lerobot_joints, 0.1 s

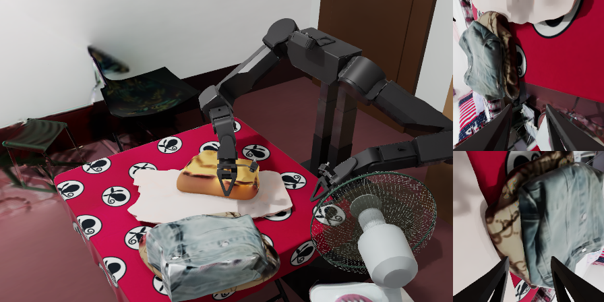R joints -55 7 64 -82 27 58 15, 489 112 127, 40 55 -73, 43 60 68, 48. L joints -39 -60 4 130 -31 -25 -20, 265 308 117, 76 -21 -62, -60 16 -79, 39. Camera 1260 1243 1230, -46 -68 -56, -83 56 0
{"right_j1.pos": -54.7, "right_j2.pos": 7.3, "right_j3.pos": 64.2, "right_j4.pos": -82.1, "right_j5.pos": 27.3, "right_j6.pos": 58.4, "right_j7.pos": 14.9, "right_grip.pos": 48, "left_j1.pos": -39.0, "left_j2.pos": -59.8, "left_j3.pos": 3.5, "left_j4.pos": 130.2, "left_j5.pos": -31.4, "left_j6.pos": -25.0, "left_j7.pos": -19.6, "left_grip.pos": 39}

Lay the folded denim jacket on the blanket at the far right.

{"right_j1.pos": -54.9, "right_j2.pos": 5.4, "right_j3.pos": 66.9, "right_j4.pos": -76.7, "right_j5.pos": 30.7, "right_j6.pos": 54.4, "right_j7.pos": 11.0, "right_grip.pos": 49, "left_j1.pos": -39.0, "left_j2.pos": -59.8, "left_j3.pos": 3.5, "left_j4.pos": 130.2, "left_j5.pos": -31.4, "left_j6.pos": -25.0, "left_j7.pos": -19.6, "left_grip.pos": 38}
